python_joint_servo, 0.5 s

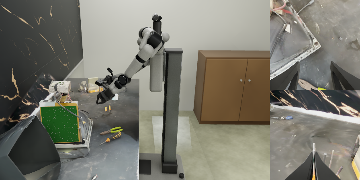R joints 16 60 -16 -99 41 -29 -19, 489 -255 123, 84 52 -14, 53 -85 -1, 2. L joints -42 97 -79 -109 61 -10 -12, 392 362 203, 64 -32 -70, -45 -89 0, 49. Torso joints 705. Base. Camera 89 1887 842, 5 -94 -34, -100 -5 0
right.servo_j([0.275, 1.045, -0.276, -1.732, 0.715, -0.498, -0.339])
right.gripper.move(0.002)
left.servo_j([-0.741, 1.688, -1.386, -1.907, 1.070, -0.181, -0.212])
left.gripper.move(0.049)
torso.move(0.705)
base.move(0.000, 0.000, 0.000)

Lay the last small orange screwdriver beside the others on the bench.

right.servo_j([0.285, 1.103, -0.278, -1.799, 0.743, -0.488, -0.302])
right.gripper.move(0.000)
left.gripper.move(0.050)
